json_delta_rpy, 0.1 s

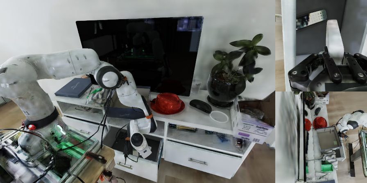R 356 -312 269, 45 17 -88, 85 22 48, 26. Camera -185 -631 1190, 72 43 -55, 48 -88 -7

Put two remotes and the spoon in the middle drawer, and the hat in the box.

{"arm": {"grip": 0.00}}
